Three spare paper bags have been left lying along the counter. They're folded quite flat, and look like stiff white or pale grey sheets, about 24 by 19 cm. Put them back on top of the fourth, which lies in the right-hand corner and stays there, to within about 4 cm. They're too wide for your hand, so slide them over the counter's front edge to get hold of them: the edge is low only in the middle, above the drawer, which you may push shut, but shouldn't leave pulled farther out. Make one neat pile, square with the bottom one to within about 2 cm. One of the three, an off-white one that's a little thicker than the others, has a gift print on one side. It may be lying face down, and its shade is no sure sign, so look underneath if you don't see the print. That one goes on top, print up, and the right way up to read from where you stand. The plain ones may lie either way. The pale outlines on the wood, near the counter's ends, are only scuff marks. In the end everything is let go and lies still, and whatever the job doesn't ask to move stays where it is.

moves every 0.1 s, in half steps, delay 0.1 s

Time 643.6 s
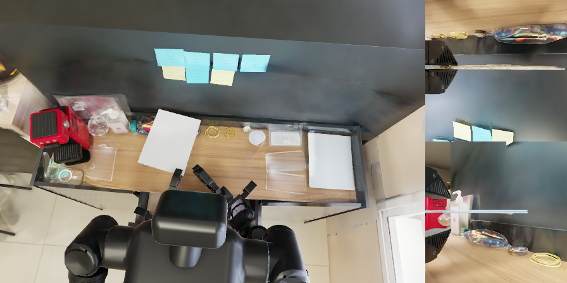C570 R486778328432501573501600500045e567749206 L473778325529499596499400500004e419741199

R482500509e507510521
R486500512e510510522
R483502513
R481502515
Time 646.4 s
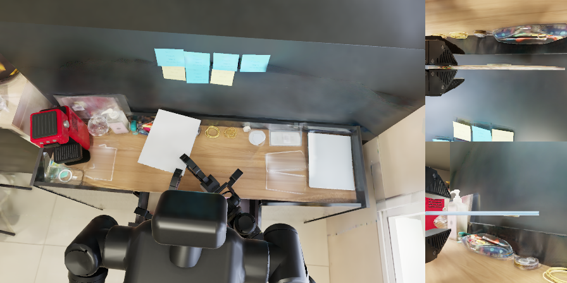C570 R475778338431500572501600500045e567756220 L473778325529499596499400500004e419741199

R498500500500500500460
R498500500500500500464
R498500500500500500482
hold
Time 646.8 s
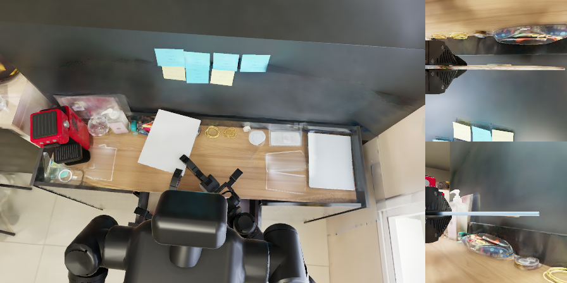C570 R475778338431500572501600500005e566756220 L473778325529500596499400500004e419741199

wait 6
L502500500500500500529
L502500500500500500529
L500500500500500500524
L500500500500500502509
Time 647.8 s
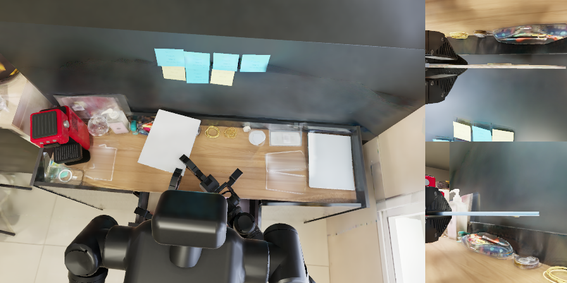C570 R475779338431501572501600500005e566756220 L473778325529500596499400500027e419741199

hold
hold
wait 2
L491502473
L483502449
